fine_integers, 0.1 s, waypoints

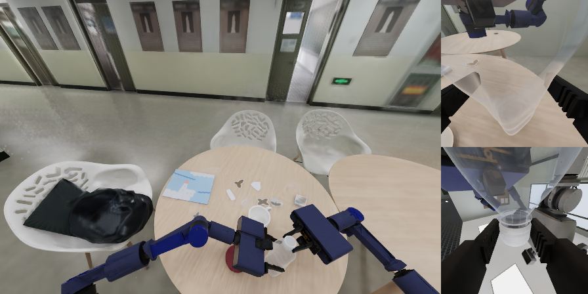R 305 -210 234, -34 94 9, -94 -34 0, 32. L 303 -193 135, -20 -92 -33, -98 21 -1, 73. Base. Camera 127 -1 725, 79 0 -61, 0 -100 0
30517,-21018,23356,-13798,9708,15089,3207,30346,-19331,13519,12605,-15757,9038,7265,0,0,0

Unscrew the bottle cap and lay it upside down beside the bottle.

30777,-20864,23780,-15311,8334,16719,0,30603,-19383,13667,11201,-16447,7991,3272,-6,1,-2
